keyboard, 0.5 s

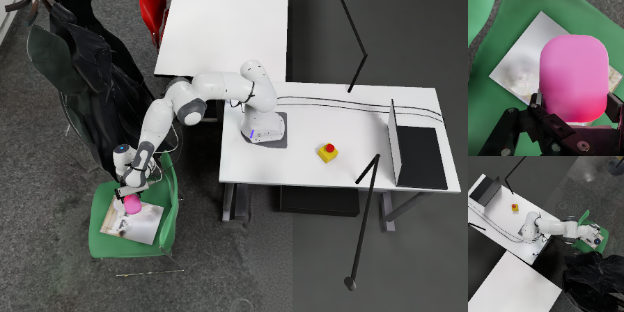R -521 1719 628, -7 93 -36, -88 -22 -41, 71. Camera 1611, 0 89 46, 100 0 0

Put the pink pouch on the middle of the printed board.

> a10 f59 w1 e9 x41
